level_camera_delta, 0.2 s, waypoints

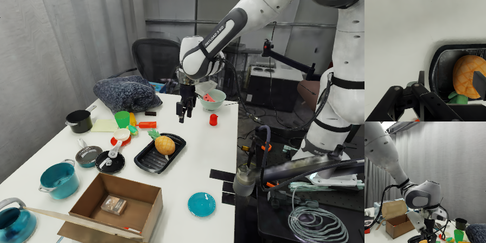R 14 537 770, -7 99 -15, -50 -16 -85, 67. Camera 686, 0 58 81, 100 0 0

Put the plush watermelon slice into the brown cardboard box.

R521490542500503498499
